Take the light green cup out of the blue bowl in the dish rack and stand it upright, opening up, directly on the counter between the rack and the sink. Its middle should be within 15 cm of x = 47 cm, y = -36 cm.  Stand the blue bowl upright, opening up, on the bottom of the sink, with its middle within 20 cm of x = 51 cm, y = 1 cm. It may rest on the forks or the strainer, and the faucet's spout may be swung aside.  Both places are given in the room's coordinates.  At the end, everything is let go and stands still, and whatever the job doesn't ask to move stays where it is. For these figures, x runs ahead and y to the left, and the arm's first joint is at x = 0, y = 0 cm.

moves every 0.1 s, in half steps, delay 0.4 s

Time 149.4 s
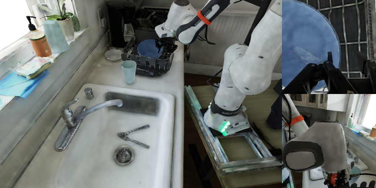C543 R533633486486594532591525467043e609509397

R494500510502500499490
R495502503
R496502500
hold
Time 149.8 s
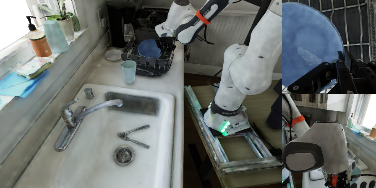C543 R533633487484593532590527467008e608509397

hold
hold
hold
hold
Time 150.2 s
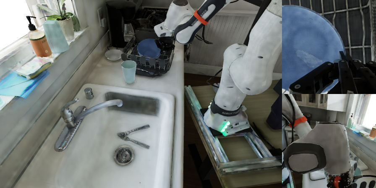C543 R532633488485593533591526467004e606509398

R501478502
R502456504
R504416507
R508384507
R510364479
R515356450
R518374426
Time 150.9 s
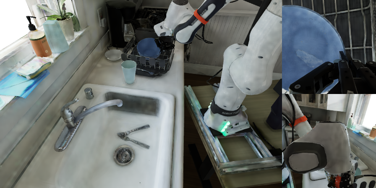C543 R531632489485593533591526467004e607509397

R521394415
R523432436
R526464459
R527488479504506498496
